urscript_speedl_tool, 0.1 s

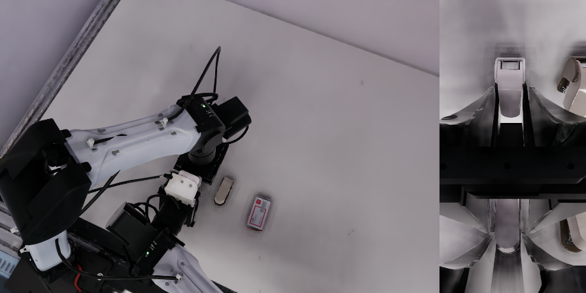R -60 739 141, 38 41 83, 91 -1 -41, 27. L -48 726 164, -2 100 -2, 91 1 -41, 34. Camera 759, 1 95 31, 100 -1 0

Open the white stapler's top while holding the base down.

speedl(in_tool([0.000, 0.000, 0.000, 0.00, 0.00, 0.00]), a=5) # right
rq_move(255) # right
speedl(in_tool([0.000, 0.000, 0.000, 0.00, 0.00, 0.00]), a=5) # left
rq_move(165) # left
